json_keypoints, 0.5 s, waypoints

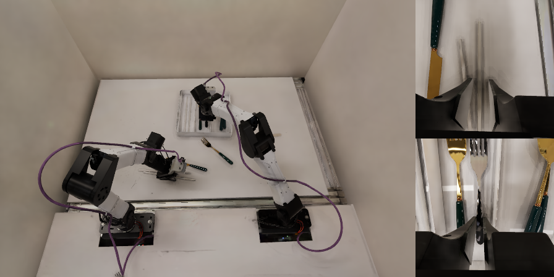R 489 -13 32, 55 0 -84, -2 -100 -1, 11. L 191 130 18, -14 -67 -73, -98 20 1, 23. Camera -186 10 954, 52 -2 -86, -3 -100 1
{"right": {"points": [423.2, -12.8, 132.8, 489.2, 2.3, 32.6, 488.4, -28.7, 32.2]}, "left": {"points": [207.5, 210.0, 106.4, 170.0, 134.3, 18.4, 212.1, 125.9, 18.2]}}

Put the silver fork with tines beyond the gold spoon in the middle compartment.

{"right": {"points": [426.5, -6.4, 133.5, 498.6, 0.9, 37.3, 497.6, -19.0, 37.1]}, "left": {"points": [207.8, 209.7, 106.2, 170.6, 133.8, 18.4, 212.4, 125.4, 18.3]}}
